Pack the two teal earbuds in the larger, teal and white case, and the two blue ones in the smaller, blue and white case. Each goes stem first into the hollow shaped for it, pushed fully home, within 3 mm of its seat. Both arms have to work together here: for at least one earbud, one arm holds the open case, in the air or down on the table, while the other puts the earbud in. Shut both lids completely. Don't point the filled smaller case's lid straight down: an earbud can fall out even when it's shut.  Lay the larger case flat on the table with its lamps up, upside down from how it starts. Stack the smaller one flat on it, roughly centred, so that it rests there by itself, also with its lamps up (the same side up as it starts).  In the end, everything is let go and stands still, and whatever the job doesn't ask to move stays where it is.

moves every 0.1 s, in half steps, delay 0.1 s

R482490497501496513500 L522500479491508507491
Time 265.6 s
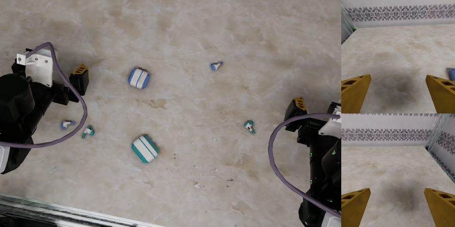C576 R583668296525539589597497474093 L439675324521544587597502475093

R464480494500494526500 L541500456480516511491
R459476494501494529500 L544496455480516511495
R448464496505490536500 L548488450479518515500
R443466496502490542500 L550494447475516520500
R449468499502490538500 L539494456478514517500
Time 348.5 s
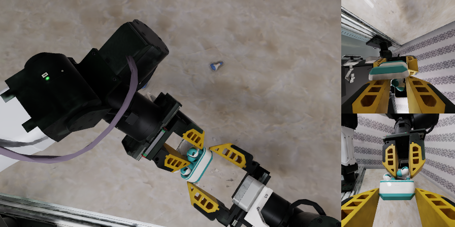C576 R511630261416497554553482583059 L511625264572558462561473575027

L496502499
R503500503 L491506501
R503500503 L491506501
L491506501
L491506501
L491506501
L493506501
L488498504
L483488506
L473476508
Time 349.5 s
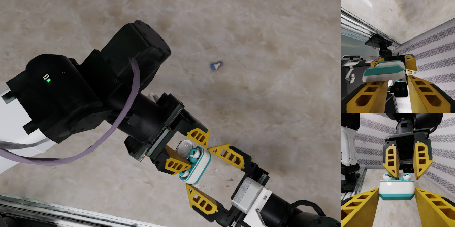C576 R511630260415497553553482583059 L511624264572557461561472574029

L466462510
R501506503 L455450514
R501510503 L449440520
R504492523499500504490 L454452540495498491500
R507472546503500508490 L461468553486496488500
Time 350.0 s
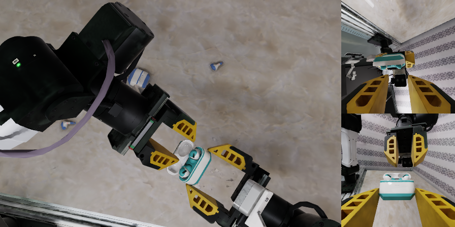C576 R511628260415494553553480583059 L505617266572557462561473575029

R507466546506500511490 L473488545484498491500
R506460539508496512490 L490500546481498488500
R503456525512492513490 L500500539483498484500
R505450526512492513490 L503498540483498482500
R502462522508492512490 L504498543485496483500
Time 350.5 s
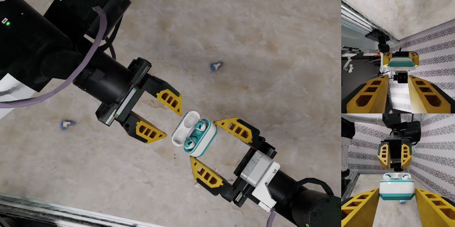C576 R513623271418488555557479580059 L502617275576550458557480580029

R501476509503492508490 L504498532493498486500
R498490499500494504490 L510500519498498488500
R498500495499494504490 L511502511502500490500
R500506496495496502490 L513508510504500491500
R499510497493496501490 L512510507503498493500
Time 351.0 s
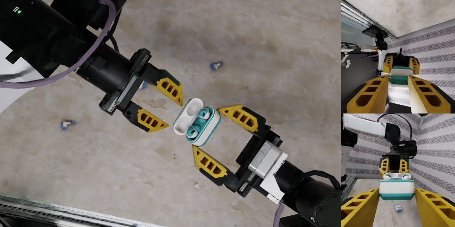C576 R513617274418481553556477579059 L502619278578544456555483582029

R499512497494496500490 L512512507502498494500
R499512497494496500490 L514510503502498494500
R501512498494498500490 L514504503503498493500
R500512500 L509500504503498493500
R500510500 L505494504505498493500
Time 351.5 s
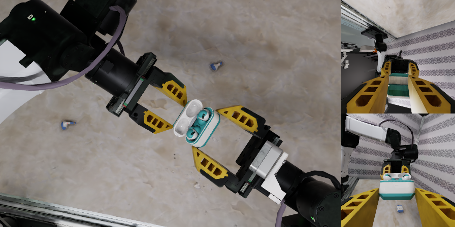C576 R513618273417481552555479581059 L504623279579544456555485582029

R500510500 L503488503505500493500
R500510500 L501488503505500493500
R500510500 L501488503505500493500
R500510500 L502488501505500493500
R500510500 L502488501504500495500
R500510500 L500490500
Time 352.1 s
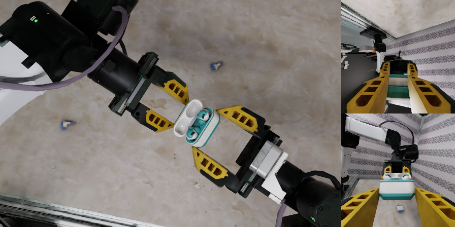C576 R513618273417481552555479581059 L505623279579543457554483582029

R500508500 L499490497
R500508500 L499492497
R500506500 L497492497
L497494497
L498496499
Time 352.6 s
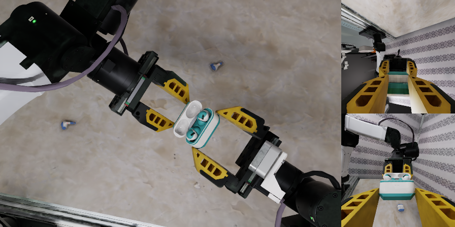C576 R513619273417482552555480581059 L505622279580542457554481582029

hold
hold
hold
L504496495496500499495
L508488490493500495495
L504480489493500495500
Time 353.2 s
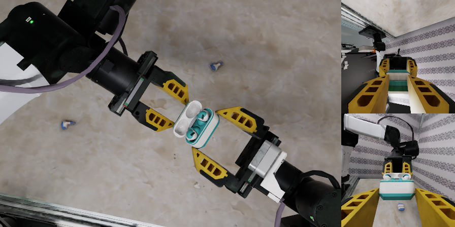C576 R513619273417483552555480581059 L505621279580542457554482582026

L499472491
L498466495
L498462495
L500456494
L504454489
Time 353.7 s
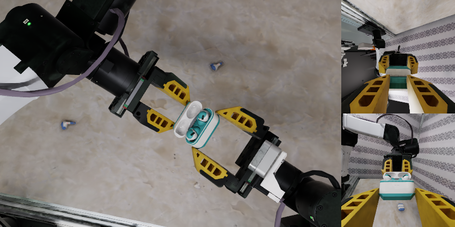C576 R513619273417483552555480581059 L506618278581539456553482583025

L507458483
L511462478
L512470481
L512478486
L509482493
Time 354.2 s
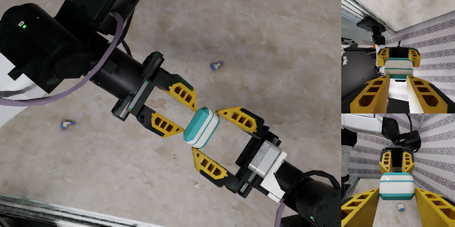C576 R513619273416483552555480581059 L508614275581538455554484583025

L509486495
L510486497507498499500
L510488497508500497500
L510488497508500497500
L507492499507500499500
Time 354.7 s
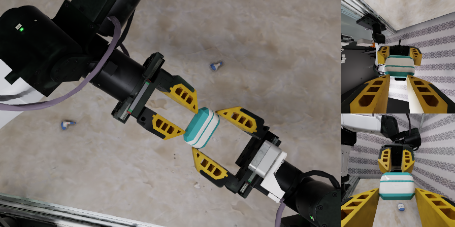C576 R513619273416483552555480581059 L508612273581538455554484583025

L504494506506498500500
L501496507
L501496507
L500498504
L500500504
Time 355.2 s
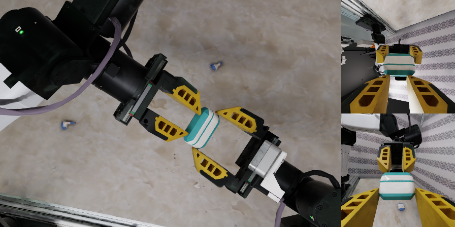C576 R513619273416483552555480581059 L509612274581539456553483583025

hold
hold
hold
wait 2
L487480506498500499540
L475460509500500500540
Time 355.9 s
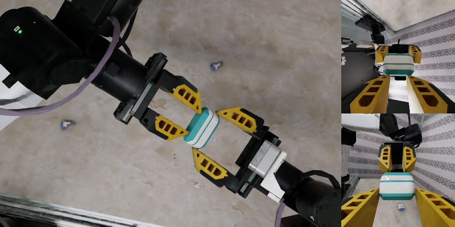C576 R513619273416483552555480581059 L509611274581539457553482583034

R501522507493500491490 L463488522501498509524
R503546514486498481490 L455540536497496523500
R503560519481500477490 L460584540490496530500
R504566521480500475490 L464608546490494535500
R504566523478498474490 L464608546495494535500
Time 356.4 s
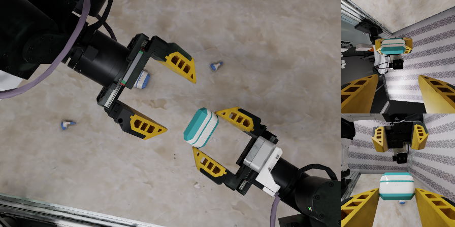C576 R513625274416492553554482582059 L504608279581544462551477583067

R505568526477498471490 L461606544497494535500
R505572526475498471490 L460612546496494537500
R504574523475498471490 L460620546495494539500
R504576521475498471490 L458622546495494539500
R506576522475498471490 L456624545493492538500
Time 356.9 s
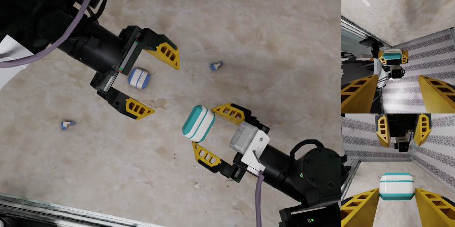C576 R514638278416513552551485585059 L498621289576557469550480585067

R509576521475498471490 L455626542493492538500
R511576522475500471490 L454626544493492538500
R513576522475500471490 L455624547496492537500
R513576522478502469490 L455622547496494537500
R513574522478502469490 L455624549496494537500
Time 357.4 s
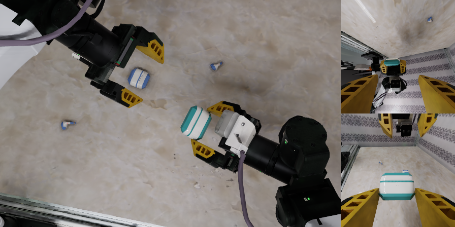C576 R515651281419534547547490588059 L492636298566571475547488587067

R513574520478502469490 L455624549497494535500
R511574522476500469490 L455622549498492536500
R511574520476500469490 L453620548499492534500
R510574517476500469490 L452622545498492536500
R510576513476498469490 L450624544498492536500
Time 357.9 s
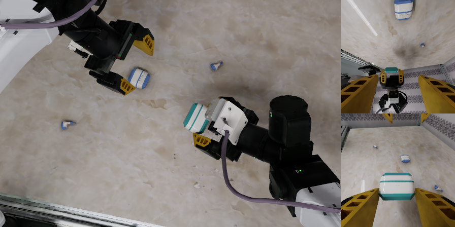C576 R517665286427554542547494588059 L487651308555582481544491589067

R506578511473496470490 L450626544496492537500
R506576507478496474490 L448626544496492537500
R504570501482498480490 L449618540497492535500
R503560497485498483490 L453602537498492532500
R501550498488498487490 L458586530498492527500
